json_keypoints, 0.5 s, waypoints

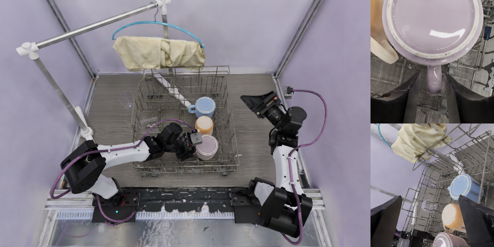R 322 -258 309, 86 51 2, 31 -49 -81, 88. L 193 -33 95, 19 -78 -60, -97 -23 0, 38. Camera -164 -9 970, 50 0 -87, -1 -100 -1
{"right": {"points": [218.5, -318.5, 306.4, 305.1, -231.2, 353.2, 338.8, -284.6, 265.3]}, "left": {"points": [170.8, 60.1, 167.4, 165.1, -40.0, 95.3, 221.1, -26.7, 95.5]}}

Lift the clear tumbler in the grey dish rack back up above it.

{"right": {"points": [218.7, -318.9, 305.6, 305.0, -231.2, 352.6, 339.0, -284.6, 264.6]}, "left": {"points": [174.2, 106.1, 278.4, 168.8, 3.2, 209.6, 228.7, 18.2, 210.3]}}
